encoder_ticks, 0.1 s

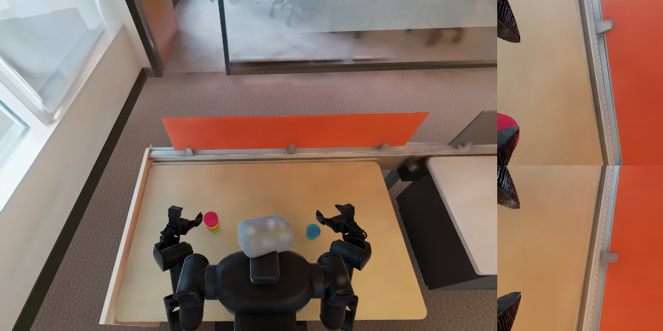R joints 18 -6 -28 -154 18 69 61, 384 -331 249, 80 23 -55, 28 -96 0, 92. L joints 19 10 29 -154 -13 74 -54, 384 337 242, 80 -21 -56, -26 -97 -1, 92. Camera -135 28 1430, 55 2 -84, -1 -100 -2
2248,1979,1728,297,2253,2838,2738,92,2260,2158,2376,291,1902,2886,1434,92

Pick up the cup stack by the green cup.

2248,1979,1728,297,2253,2838,2738,92,2277,2144,2388,301,1910,2844,1427,92
